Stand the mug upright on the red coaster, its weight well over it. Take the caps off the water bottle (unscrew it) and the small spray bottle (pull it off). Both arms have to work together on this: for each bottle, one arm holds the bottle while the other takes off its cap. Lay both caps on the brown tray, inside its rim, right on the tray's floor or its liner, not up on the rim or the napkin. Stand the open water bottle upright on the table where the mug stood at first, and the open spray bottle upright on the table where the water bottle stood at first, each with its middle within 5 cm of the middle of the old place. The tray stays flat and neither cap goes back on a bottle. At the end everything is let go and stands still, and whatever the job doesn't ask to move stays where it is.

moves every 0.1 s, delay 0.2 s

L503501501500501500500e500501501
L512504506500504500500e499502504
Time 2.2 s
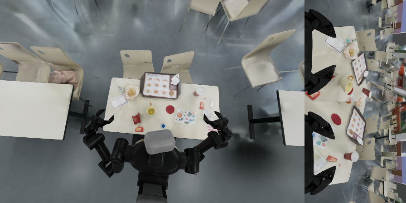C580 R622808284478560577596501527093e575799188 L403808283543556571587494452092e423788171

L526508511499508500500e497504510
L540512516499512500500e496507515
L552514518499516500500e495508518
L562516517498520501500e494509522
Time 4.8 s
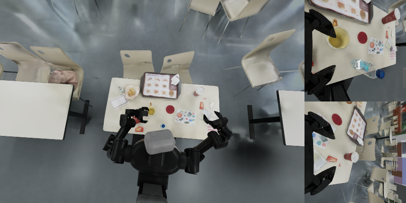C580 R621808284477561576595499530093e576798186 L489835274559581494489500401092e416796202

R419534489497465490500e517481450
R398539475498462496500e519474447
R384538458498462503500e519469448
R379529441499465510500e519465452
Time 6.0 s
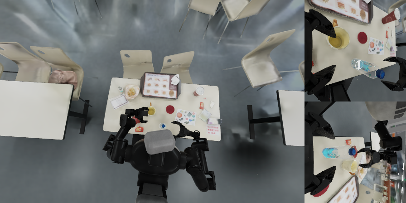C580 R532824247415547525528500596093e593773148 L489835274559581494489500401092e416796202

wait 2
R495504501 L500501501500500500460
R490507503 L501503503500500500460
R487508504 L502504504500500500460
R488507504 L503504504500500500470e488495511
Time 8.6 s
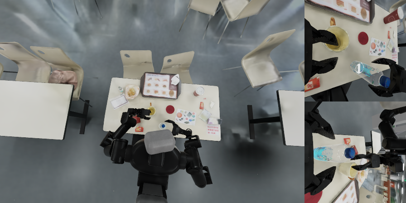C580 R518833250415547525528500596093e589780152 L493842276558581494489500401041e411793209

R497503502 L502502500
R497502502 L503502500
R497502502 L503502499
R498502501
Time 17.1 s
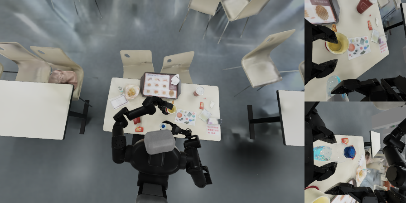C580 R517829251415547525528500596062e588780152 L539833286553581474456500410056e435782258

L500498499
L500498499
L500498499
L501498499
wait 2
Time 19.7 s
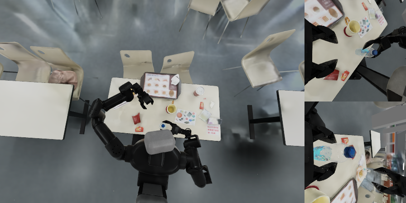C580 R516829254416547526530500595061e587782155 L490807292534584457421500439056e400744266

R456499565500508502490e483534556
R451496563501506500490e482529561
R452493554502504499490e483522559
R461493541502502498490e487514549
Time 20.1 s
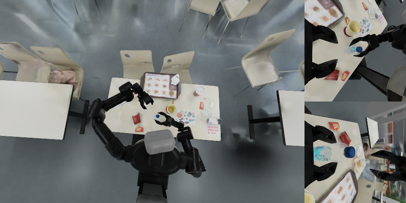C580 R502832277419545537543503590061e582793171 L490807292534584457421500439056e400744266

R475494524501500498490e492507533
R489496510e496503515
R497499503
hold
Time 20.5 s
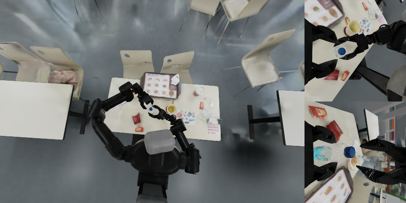C580 R489830290421547540546501589061e577798187 L490807292534584457421500439056e400744266

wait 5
R500501501 L501504498
R500503501 L502507497
R500504500 L503509495
R500504500 L503508495
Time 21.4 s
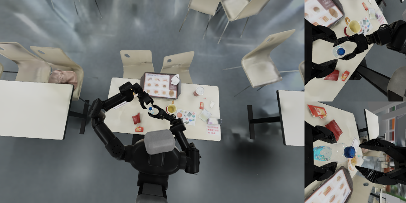C580 R488830291421547540546501589061e576798188 L490807292534584457421500439056e400744266

R500504500e509498503 L503507495
R500504499e510498504 L503506495
R501503499 L503506496
R500503499 L502505496
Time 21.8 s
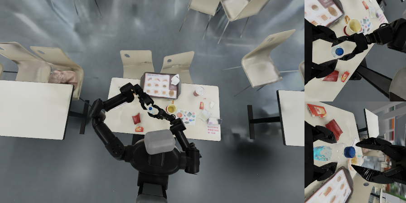C580 R488831291421546540546501589061e577798189 L491810291534584457421500439056e401745266

R500503500 L502505497
R501503500 L501505497
R501502500 L502504497
L502504497
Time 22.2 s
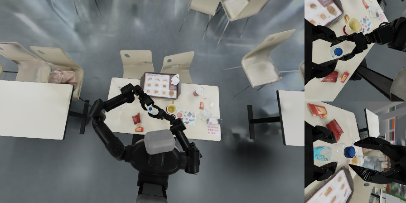C580 R488832291421547540546501589061e579798189 L492812290534584457421500439056e401746266

R501502500e507498503 L502504497
R501502500e508498503 L501504497
R501503500 L501504497
R500502500 L502504497
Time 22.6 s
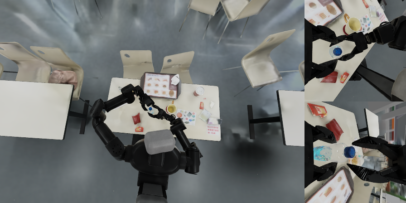C580 R488833291421547540546501589061e580798190 L492814289534584457421500439056e401746266

R500502500 L502503497
R499502500 L502503497
R499502500 L502504497
R500502500 L502504497
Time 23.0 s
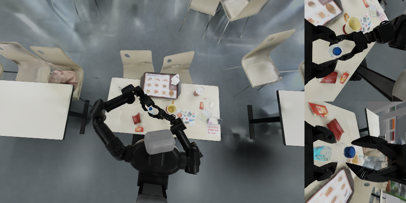C580 R488833291421547540546500589061e580798190 L492815288534584457421500439056e401747266

L501502498
hold
hold
hold
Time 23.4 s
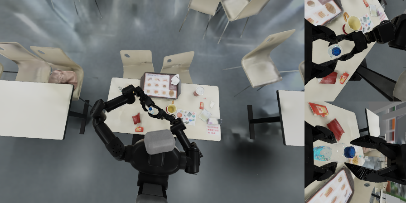C580 R488834291421547540546501589061e580798190 L493816288534584457421500439056e401747266

L501501499500500500460
L501501499500500500460
L500500499500500500460
L500500500500500500470
L500501500500500500471
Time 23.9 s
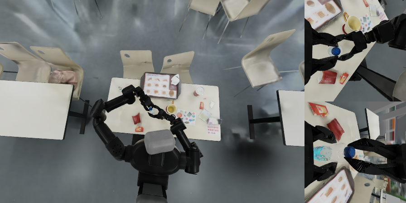C580 R488834291421547540546501589061e580798190 L493816288534584457421500439030e402747266

L499501500500500500471
L500500500500492500490
L500500501500484500490
L500500501500481500490
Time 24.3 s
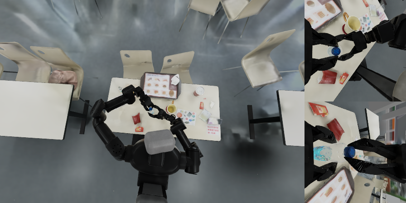C580 R488834291421547540546501589061e581798190 L493816288535584458422500437030e401747265

L500500501500481500490
L500500500500481500490
L500499500500481500490
L500499501500482500490
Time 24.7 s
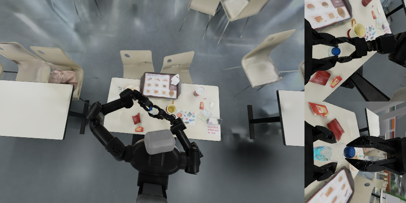C580 R489834291421547540546501589061e581798190 L493816288545584468442500419030e395746261

L500499501501482500490
L500499501501481500490
L499499501500482500490
L499499501500482500490
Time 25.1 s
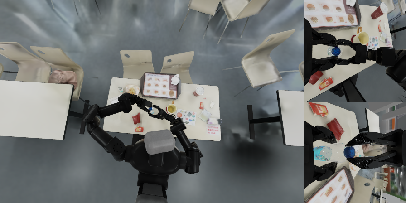C580 R489834291421547540546500589061e581798190 L494816288552584482467500406030e391746257

L500499501500481500490
L500498501500482500490
L499498501501482500490
L499498501501482500490
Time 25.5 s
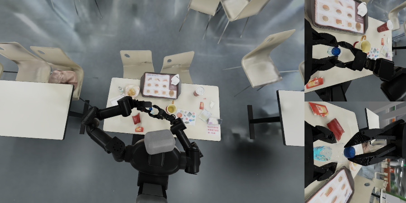C580 R489834291421547540546500589061e581798190 L494816289555584496494500400030e389747254

L500498501500482500490
L500498502500481500490
L501498502500481500490
L501498502500482499490
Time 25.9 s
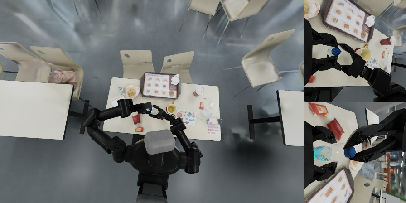C580 R488834291421547540546500589061e581798190 L493816289553584512522500402030e389751252

L501498502500482499490
L500497502499481499490
L500495502499481499490
L500491502500482500490
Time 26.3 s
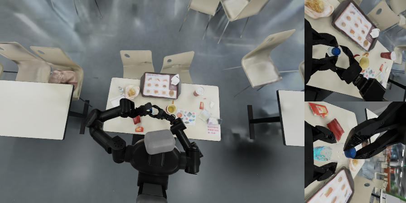C580 R488834291421547540546501589061e581798190 L493815289548584525544501410030e391756251

L500488502500482500490
L500486502500482500490
L501486500500482500490
L503491498500490499490
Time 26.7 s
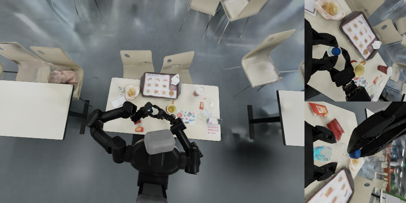C580 R488834291421547540546501589061e580798190 L493812290540584537568500426030e392758251

L503497498e499497502
Le498495501
L499498502
L500498501
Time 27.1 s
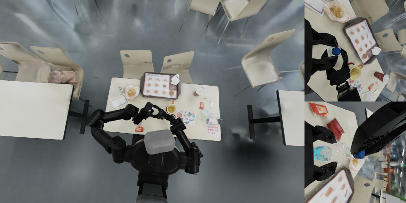C580 R488834291421547540546501589061e580798190 L493809290534584542578500438030e393759251

L501498501
hold
L501500506e501501501
L504503518501497498490e506505503
L508506536503493497490e511511504
L510512550503490496490e518517506
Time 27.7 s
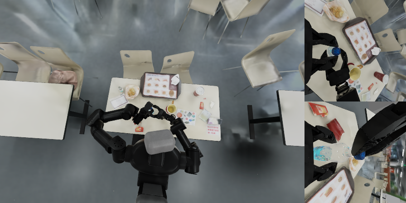C580 R488834291421547540546501589061e580798190 L493809292534583543579500439030e394759252

L510518560502487495490e523521506
L506525566501485495490e527524505
L502533567501485496490e531526504
L496541564500484498490e534527502
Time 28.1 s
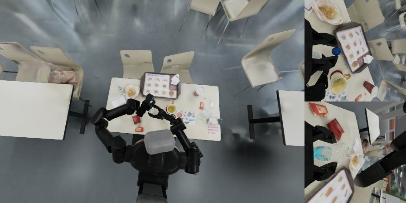C580 R488834291421547540546501589061e580798190 L497814314531579553587498451030e401766254

L492549555498484499490e536526500
L489556544497485500490e536525498
L487562531495487501490e535523496
L487564518494489502490e533520495
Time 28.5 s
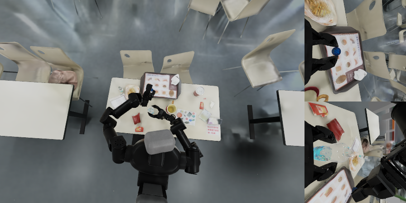C580 R488834291421547540546501589061e580798190 L495827338522577560595497469030e412775256

L487560507494491503490e530516494
L490553499494493503490e526513494
L493541495494495502490e520509495
L497525494496497501490e512506497
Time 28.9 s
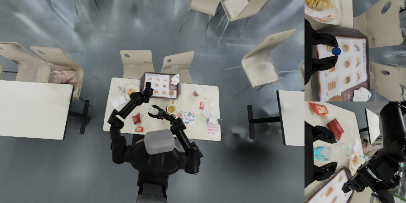C580 R488834291421547540546501589061e580798190 L488853349509581558599499485030e426783254

L499511496e505502498
L500504498
L500502499
L500502499
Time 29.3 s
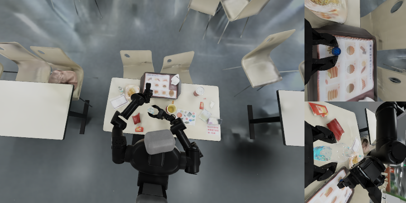C580 R488834291421547540546501589061e580798190 L487861347506584554599500489030e431785253

L500502499
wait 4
R500500500501500500532 L500500500500500500527
R500499499500500500532 L500500500500500500527
R500500499500500500528 L500499500500500500525
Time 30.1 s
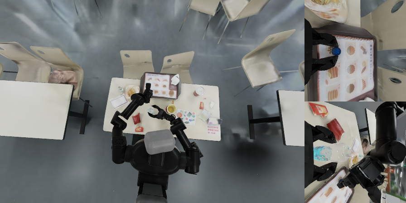C580 R488834291421547540546501589061e580798190 L487862347506584554599500489030e431785253

R500499500500500500513 L500499500500500500511
R504495498 L500494499
R507491496 L500490498
R509488495 L499487499
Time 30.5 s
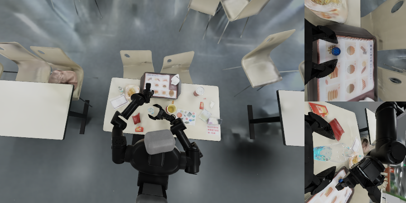C580 R489834291421547540546500589092e581797190 L487862347506584554599500489055e431785253

R509489494 L498487499
R507491496 L499490500
R503496498 L499495500
L498498500
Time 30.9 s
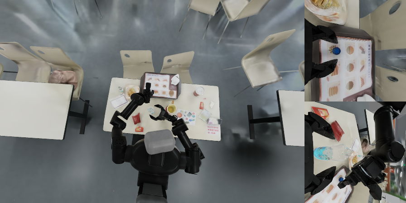C580 R492829289422547540546500589092e583797188 L487857346506584554599500489056e430785252

hold
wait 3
R501502498e502499498
R505509493e507497494
R510519486501499499500e513493488
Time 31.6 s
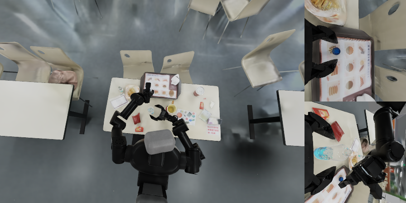C580 R493829289421547540546500589092e584796187 L487856346506584554599500489056e429785252

R516529478500498499500e517490483
R521534471499497499500e521487480
R527537466499498499500e525483479
R530536461499498500500e527479478
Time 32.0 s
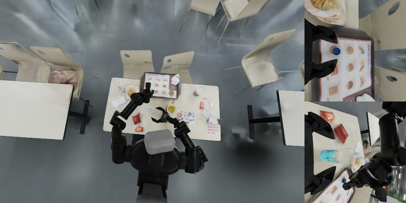C580 R497836282420546539543499590092e590793182 L487856346506584554599500489056e429785252

R533534457498498500500e527476479
R536529456498498501500e527474481
R537523457e526473484
R536518460499499500500e524474487
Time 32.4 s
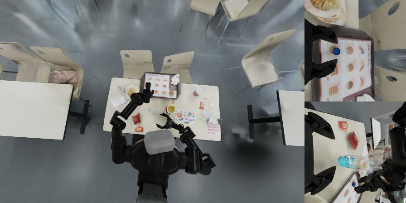C580 R508847267418544536540499592092e601784174 L487856346506584554599500489056e429785252

R532511464500499501500e520476490
R528508470e516480493
R522506478500500500500e512485496
R513503487e507491498
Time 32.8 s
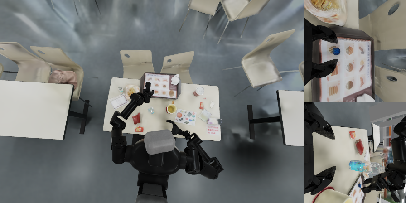C580 R522852252416542535538500592092e610774169 L487856346506584554599500489056e429785252

R506503494e502497500
R502501498
hold
hold
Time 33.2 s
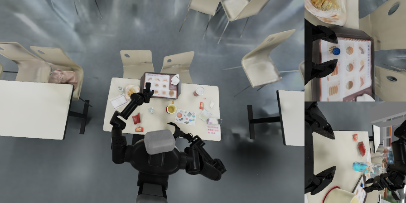C580 R526853247416542535538500592092e613771168 L487856346506584554599500489056e429785253

hold
L499498502501501500500e498498502
L494490509503503501500e490492506
L487480519506505502500e479483512
L479470527509507503500e468473517
L468468526509509504500e459465516
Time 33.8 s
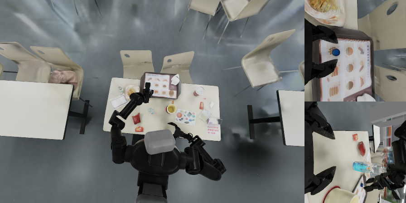C580 R527853247416542535538500592092e613771168 L485854348507583556599501486056e425783254

L455469522508509505500e453458513
L441472516506507506500e449452507
L429477507503504506500e447448499
L419481498501501505500e448447489
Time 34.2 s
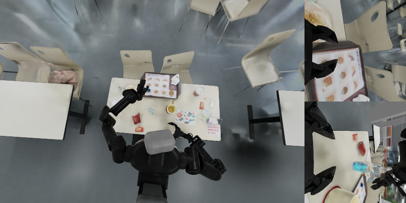C580 R527853247416542535538500592092e613771168 L471843356511577563597507475056e409769258

L414485488499498502500e450448479
L414489479497495500500e455453471
L418492474497492498500e462461466
L431494471497491496500e469469464
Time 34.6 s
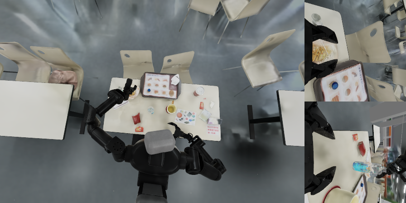C580 R527853247416542535538500592092e613771168 L440836353509577563596509475056e389749253

L445496471497492495500e477477466
L462497477498493495500e484484473
L477497486499495497500e491491484
L492498495e497496494
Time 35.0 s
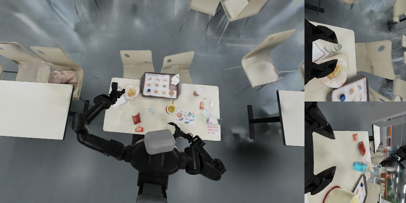C580 R527853247416542535538500592092e613771168 L416834343507580560599503485056e378737240

L500498501
L502498502
L502499502
L502499502
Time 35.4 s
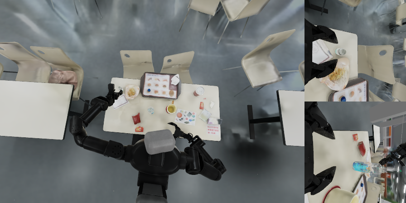C580 R527853247416542535538500592092e613771168 L410833339506580559599501490056e375735236

L502499501
hold
hold
hold
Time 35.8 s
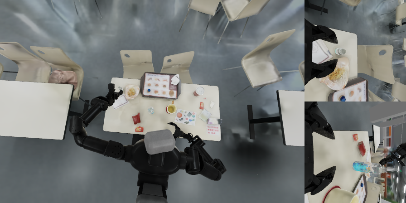C580 R527853247416542535538500592092e613771168 L410833339506580560599500489056e376735237

hold
L501504504
L501508507
L500511507
L498512504
L499510504
L499509504
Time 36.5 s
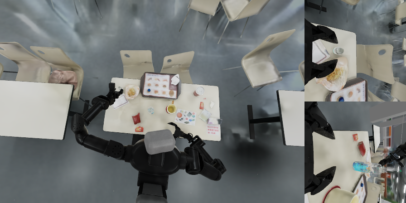C580 R527853247416542535538500592092e613771168 L411835342507580560599500489056e377736239

L499508503
L498508502
L498507502
L499507502
